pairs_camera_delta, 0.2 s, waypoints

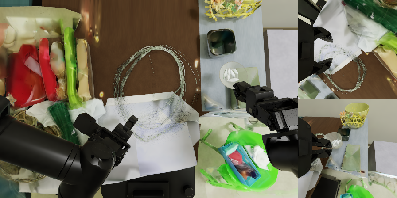R 318 -43 702, -9 -36 93, 15 92 37, 3. L -77 112 740, 13 -10 99, 56 -82 -15, 68. Camera 852, 0 -11 -99

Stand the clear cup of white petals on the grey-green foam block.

R: position x=+16 y=+7 z=+6 rotation rx=-0.3 ry=+0.5 rz=+0.9 grip=-3 | L: position x=+0 y=+0 z=+0 grip=+1
